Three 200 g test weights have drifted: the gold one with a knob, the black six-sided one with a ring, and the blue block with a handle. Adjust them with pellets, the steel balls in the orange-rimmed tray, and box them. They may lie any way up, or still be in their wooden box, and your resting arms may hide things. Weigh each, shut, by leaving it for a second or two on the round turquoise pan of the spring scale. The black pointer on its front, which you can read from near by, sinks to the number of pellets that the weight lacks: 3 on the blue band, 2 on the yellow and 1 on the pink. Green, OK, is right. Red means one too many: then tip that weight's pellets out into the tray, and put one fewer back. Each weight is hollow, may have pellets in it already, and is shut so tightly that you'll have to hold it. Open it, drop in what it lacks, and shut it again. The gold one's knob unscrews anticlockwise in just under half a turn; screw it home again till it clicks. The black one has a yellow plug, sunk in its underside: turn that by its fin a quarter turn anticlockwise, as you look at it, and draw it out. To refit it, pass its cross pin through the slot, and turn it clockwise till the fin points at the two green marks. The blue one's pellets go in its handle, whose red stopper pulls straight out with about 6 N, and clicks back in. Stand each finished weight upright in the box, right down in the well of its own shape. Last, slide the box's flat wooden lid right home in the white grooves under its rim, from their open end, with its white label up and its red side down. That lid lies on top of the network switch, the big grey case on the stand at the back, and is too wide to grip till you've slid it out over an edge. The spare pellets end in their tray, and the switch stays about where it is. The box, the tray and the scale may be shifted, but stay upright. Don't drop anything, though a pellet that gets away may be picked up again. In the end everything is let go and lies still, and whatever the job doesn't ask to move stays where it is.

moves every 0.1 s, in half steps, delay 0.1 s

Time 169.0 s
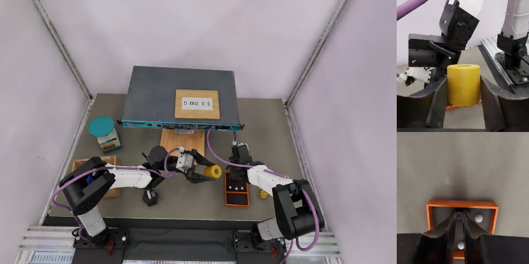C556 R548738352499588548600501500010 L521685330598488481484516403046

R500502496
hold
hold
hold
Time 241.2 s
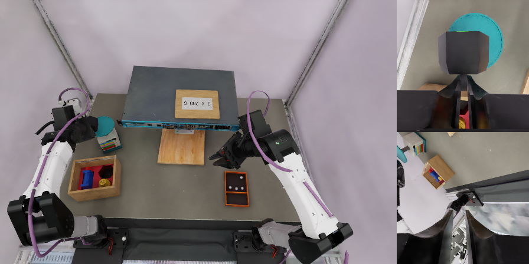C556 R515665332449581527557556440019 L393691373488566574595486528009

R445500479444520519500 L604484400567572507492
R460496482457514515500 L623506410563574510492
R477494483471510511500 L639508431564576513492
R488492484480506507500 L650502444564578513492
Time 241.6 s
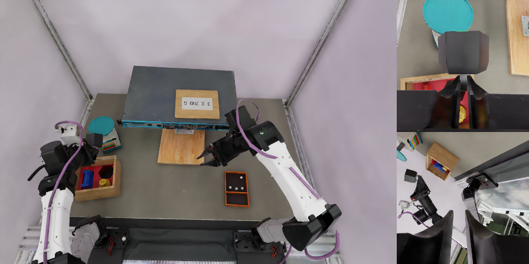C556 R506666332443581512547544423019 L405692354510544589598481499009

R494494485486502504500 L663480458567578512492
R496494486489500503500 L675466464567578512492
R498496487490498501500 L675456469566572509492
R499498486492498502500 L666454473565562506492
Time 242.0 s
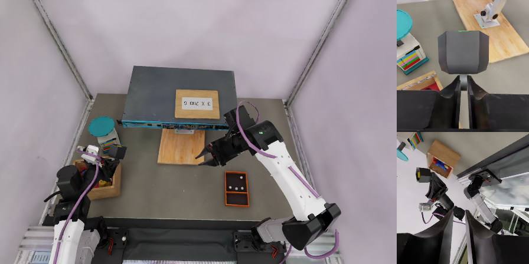C556 R505665331442580511544542421019 L429694346542521588591490459009

R500500488493498501500 L651460479562548504492
R501500489493500501500 L642460483563540503492
R502502492 L637452484566536500492
R500500496 L634442485569534495492
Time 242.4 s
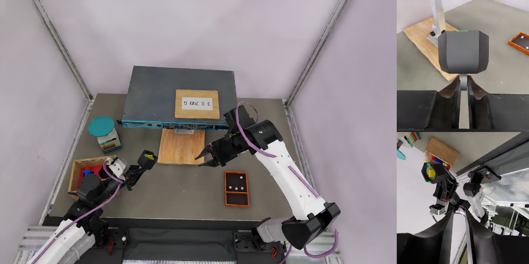C556 R505665330441580508544540420019 L457694339572507569569504428009

L633424482574532491492
L634398473579534482492
L614384472575528475492
L597364474571524466492
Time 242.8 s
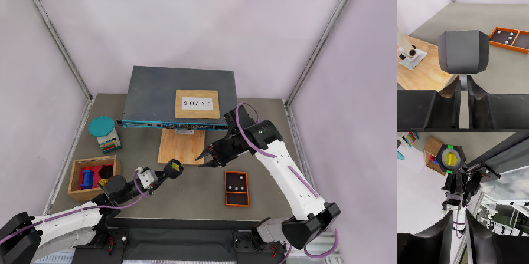C556 R505665329441580507544539419019 L479700335586505551549521415009

L570356484562516463492
L551366490552510465492
L527392492540504469492
L513416493529502477492
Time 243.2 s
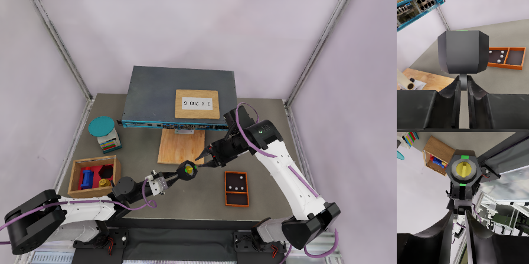C556 R505665329441580507544539419019 L491691332591490541541534416009

L506434494522500480492
L502440497519500483492
L503442495519500483492
L503446495516500484492
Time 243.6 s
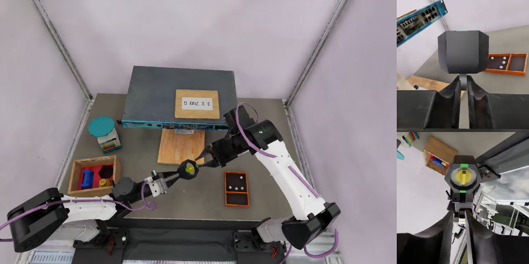C556 R505665329441580507544539419019 L492689332591486539542537417009

L503450495515500485492
L501460498510500490492
L500476500507498492492
L497490501
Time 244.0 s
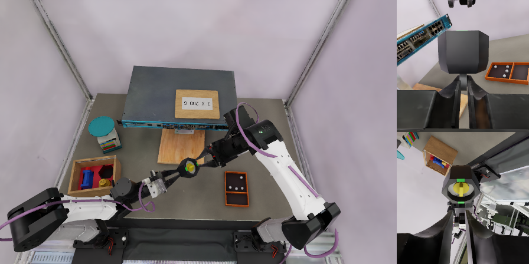C556 R505665329441580507544539419019 L493683331590478538544540419009

hold
L498504499
L500508500
L500510500
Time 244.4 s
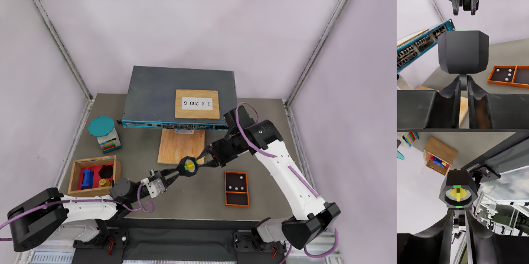C556 R505665329441580507544539419019 L492681332589475538545540420009

L500510500
L501508498
L501508498
L501508498
L500508500
L500508500
L500508500
L500508500
L500508500
L500508500
L500508500
L500506500
L498506499
L498504499
hold
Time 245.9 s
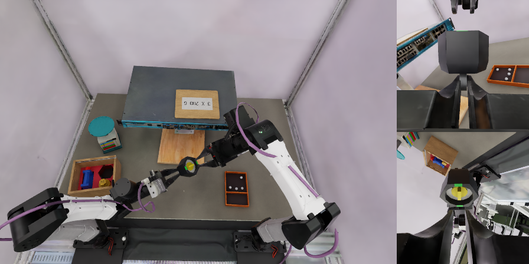C556 R505665330441580507544539419018 L492682331589476538545540420009

hold
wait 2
R490512501503498499500
R483522502
R483524502
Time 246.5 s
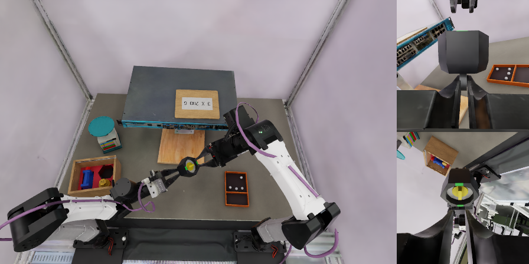C556 R504665330441580508544540420018 L492682331589477538545540420009

R483534502
R487538502495500497500
R488538500
R491534500
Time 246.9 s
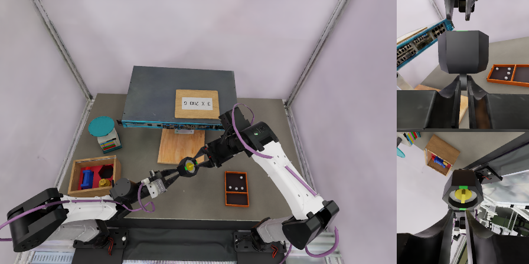C556 R502667330440580508545542421018 L492682331589477538545540420009

R492534498
R492534498
R492536498496500495500
R492536498
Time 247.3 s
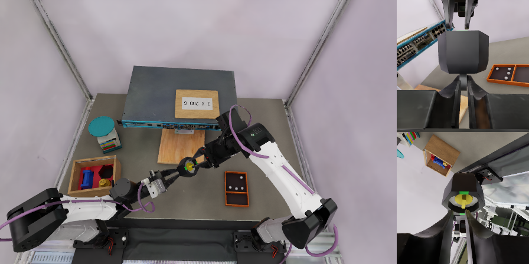C556 R500669331440580508545542421018 L492682331589477538545540420009

R494532499
R498530499495500497500
R501526498495502497500
R504524497495502497500
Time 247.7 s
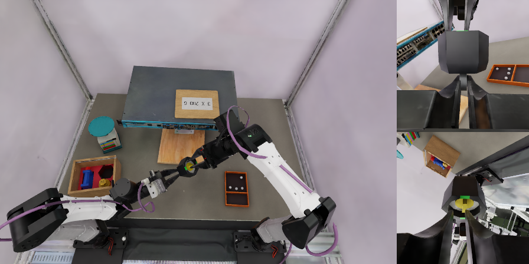C556 R499670331440580509545542422018 L492682331589477538545540420009

R505524496493500496500
R506522494495500497500
R506520494495500497500
R505514496 L502496501
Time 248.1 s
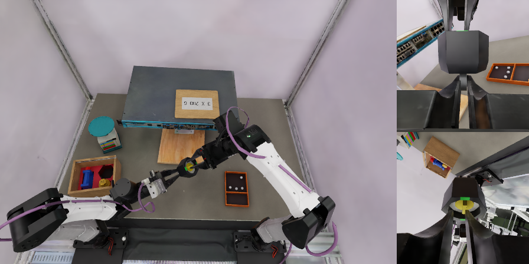C556 R498672331441580508545541421018 L492683331590478539544540420009

R505506496 L502488501
R502500497 L502484501
R502498497 L502486501
R502496497 L502488501
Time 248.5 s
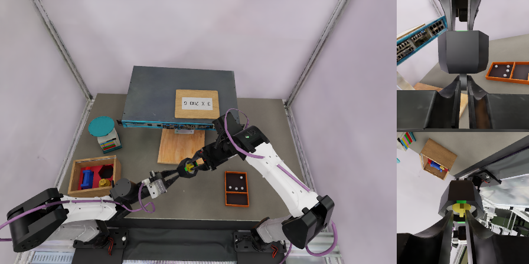C556 R499674330441581507546540420018 L492683331590478539544540420009

R501496498 L502492501
R499496497 L503496502
R500496496 L503498502
R501496498 L503498502
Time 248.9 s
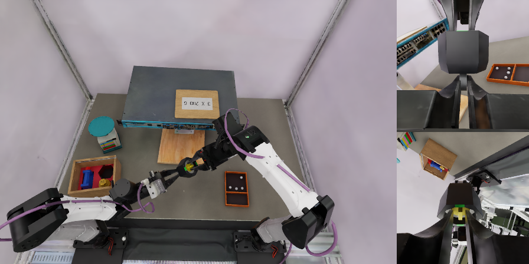C556 R499674330441581507546540420018 L492682331589477539545540420009

R501496498
R501496498
R499496497
R499496497
R499496497
R500496500
hold
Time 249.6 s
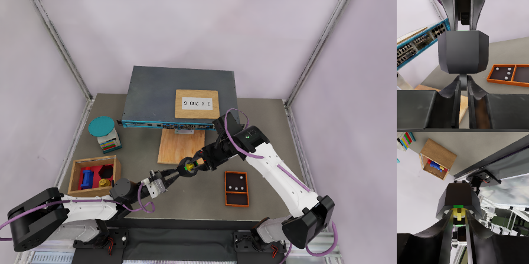C556 R499673330441581507546540420018 L492682331589476539545540420009

hold
R498498499500500500482
R498498499500500500482
R500498500500500500489
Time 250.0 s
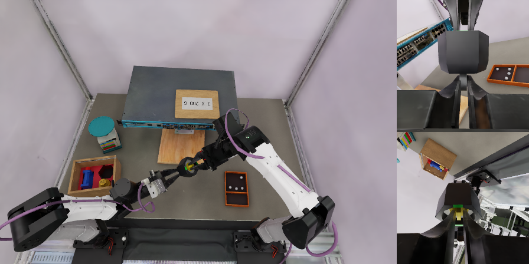C556 R499673330441581506546540420008 L492682331589477538545540420009

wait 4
R499496502
hold
R499496502
hold
hold
hold
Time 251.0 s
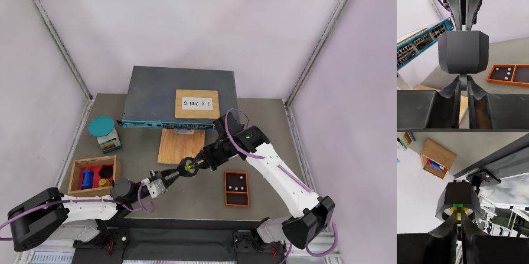C556 R499673330441581506545539420005 L492682331589476538545540420009

hold
R498500503517478498496
R496502507532456495496
R496502507547436494496 L498504499
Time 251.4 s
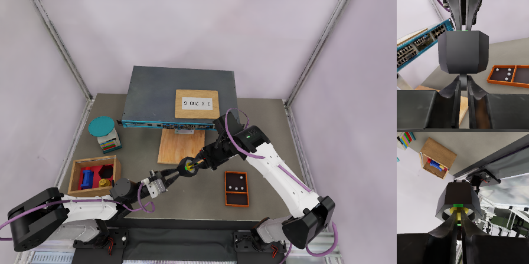C556 R499673330441581507548541423005 L492681331589476538545540420009

R496504507555424492496 L498506499
R497504505559418492496 L501508498
R496502503561416493496 L501508498
R497502501564414492496 L499508497
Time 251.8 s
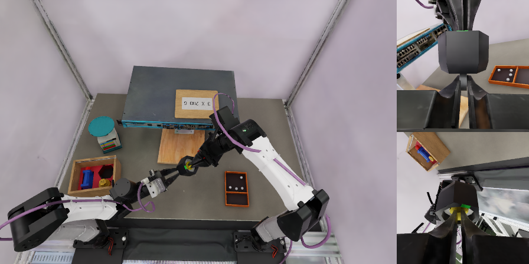C556 R498672331442581506570554452005 L492681332589475539546540421009

R496502500564414492496 L499506497
R496502500564414492496 L501506498
R496502500564414492496 L501508498
R497504498562412491496 L501508498
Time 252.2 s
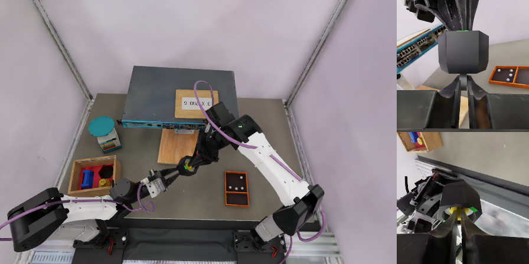C556 R497671332442581506581558497005 L492681332589475539546540421009

R497504498562412491496 L501508498
R495504497562412491496 L500508500
R495504497562414491496 L500508500
R497504498547436494496 L500508500
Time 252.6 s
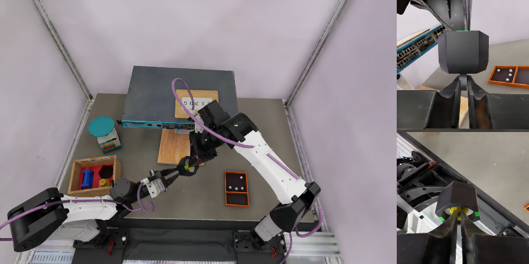C556 R497671331442581506575550544005 L492681332589475539546540420009

R497504501530458496496 L499506502
R502498501515478497496 L499506502
R506490501507490499496 L498504503
R511482501
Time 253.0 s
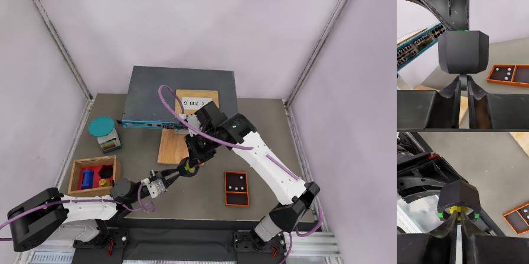C556 R497671331443582506565540564005 L492682331589477538545540420009

R512480500500500500496
R513478498
R514480499495502502496 L498494499
R519484499493504501496 L498490499
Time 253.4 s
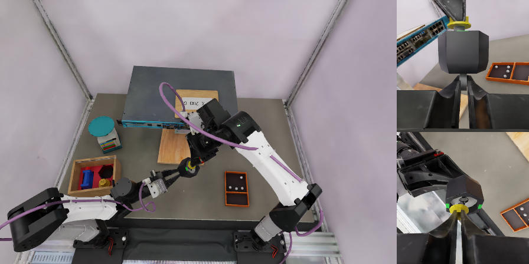C556 R499666330443582508564539566005 L493683331590479538544540419009

R519486499491504500496 L498490499
R512494500493502501496 L498490499
R505502498494500499496 L498490499
R500508500494500499496 L498490499
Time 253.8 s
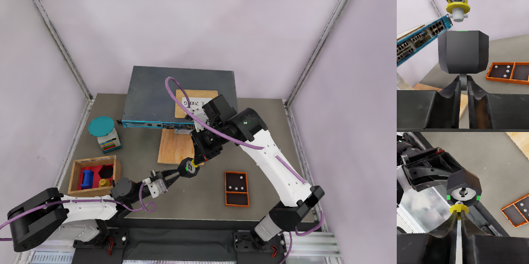C556 R501663330442581508566540564005 L493683331590479538544540419009

R499508502 L498492499
R496508503 L498494499
R495508504
R495506504
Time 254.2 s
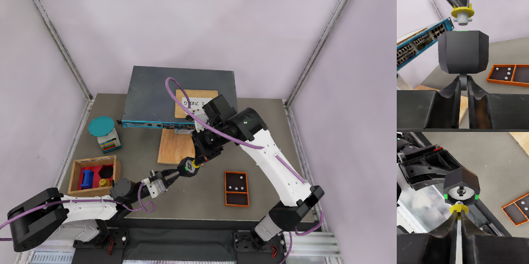C556 R502663330443582507566541563005 L492682331589476538545540420009

R498506503
R498504503 L500506500
L500506500
L500504500
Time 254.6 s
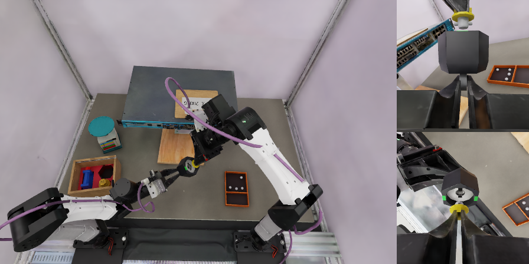C556 R501664330443582506566542563005 L492682331589476538545540420009

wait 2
R520506493495504497496
R540508481490508494496
R563518469482514492496
R582520452477518492496
R590542433473526494496
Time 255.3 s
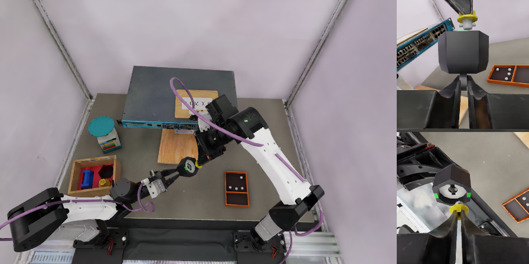C556 R506666330445583505570543557005 L492682331589476538545540420009

R589564426470532497496
R575598430467534498496
R553614449470536500496
R533628470470536497496
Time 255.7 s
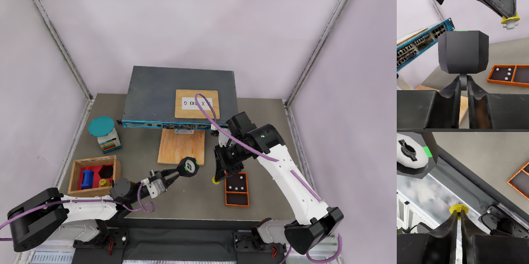C556 R521678320448586500579548539005 L492682331589476538545540420009

R521636482470536492496
R511638501466538479496
R507640513465538464496
R494636540474542449496
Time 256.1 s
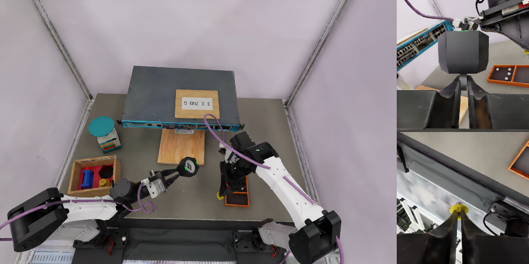C556 R525699315454588492587547516005 L492682331589476538545540420009

R488640559484546434496
R480628569499548431496
R481616576510550432496
R489596569519550442496
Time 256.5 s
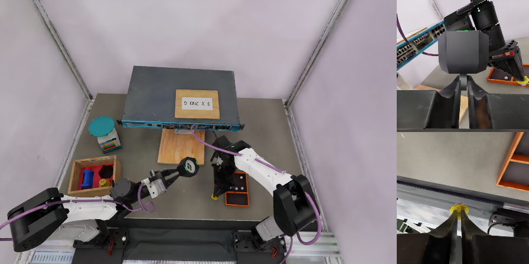C556 R522720321477596485597522495005 L492682331589477538545540420009

R495578563524546452496
R501552548525534468496
R504536534519522478496
R508526518513514484496
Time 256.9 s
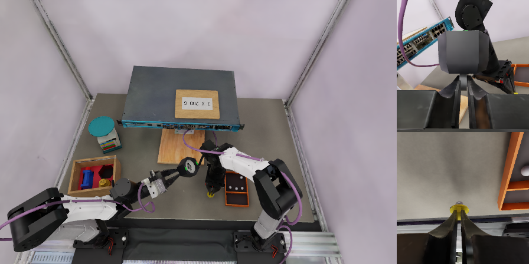C556 R520732328494600494597505478005 L492682331589477538545540420009

R513524505506508485496
R516524495503504486496
R519524490501502487496
R518520487499500486496
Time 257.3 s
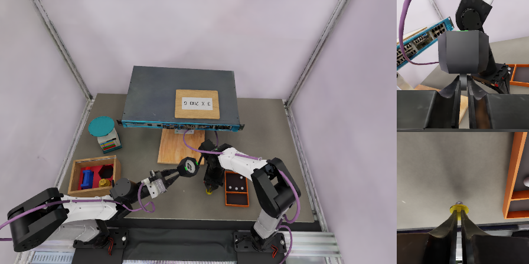C556 R519734331494600498596505474005 L492682331589477538545540420009

R518516487499500486496
R518512487499500486496
R518510487501500487496
R518508487501500487496
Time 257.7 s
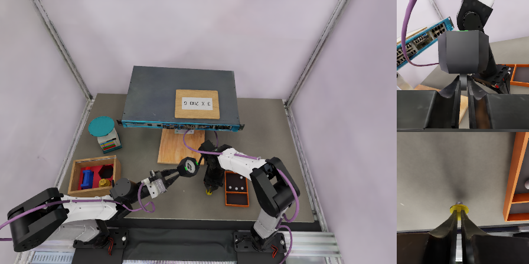C556 R519735331494600498596505474005 L492682331589477538545540420009

R518508487499500486496
R518508487498500487496
R515504490498502492496
R512504491497502494496
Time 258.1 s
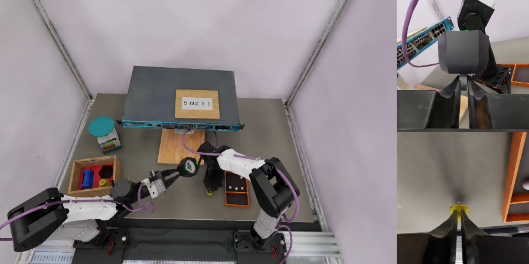C556 R519736331497600500597503474005 L492682331589477538545540420009

R509502491
R505500496
hold
hold
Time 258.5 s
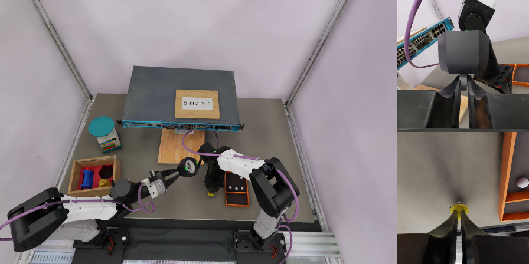C556 R521736330500600499596500473005 L492682331589477538545540420009

hold
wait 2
R497498501499500502514
R497498501499500502514
R497498501499500502512
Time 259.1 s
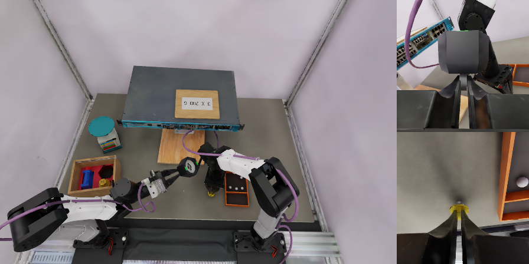C556 R521736330500600498596499473011 L492682331589477538545540420009

hold
hold
hold
hold
R497484501506498506500
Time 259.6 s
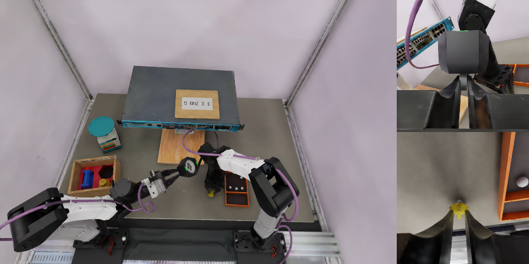C556 R521736330500600498596499473018 L492682331589477538545540420009

R496470503511498509500
R498454503513500510500
R498440503515500510500
R501436498513500510500
